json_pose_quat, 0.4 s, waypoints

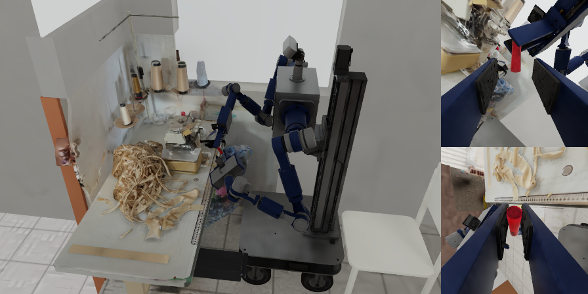R 345 108 199, 20 75 -63, 1 -64 -76, 13. L 313 158 178, 29 -96 -4, -72 -24 65, 39. Camera 113 1616 1232, 12 -82 -56, -99 -14 0
{"right": {"position": [0.345, 0.108, 0.199], "rotation": [0.420, -0.902, 0.037, -0.093], "gripper": 0.013}, "left": {"position": [0.313, 0.158, 0.178], "rotation": [0.582, 0.692, -0.200, 0.377], "gripper": 0.039}}

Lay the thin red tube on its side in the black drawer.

{"right": {"gripper": 0.000}, "left": {"position": [0.318, 0.139, 0.178], "rotation": [0.584, 0.691, -0.199, 0.378]}}
